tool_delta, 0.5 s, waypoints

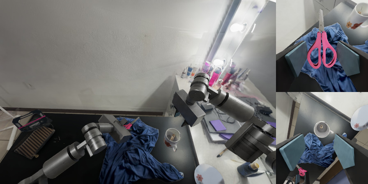R 229 587 372, -1 100 5, 41 5 -91, 53. L -62 663 365, 39 80 46, 71 6 -71, 53. Base. Camera 821, 1 72 69, 100 -1 0

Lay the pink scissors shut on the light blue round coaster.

R500500500500500500501 L551573492475510549459 B500500500
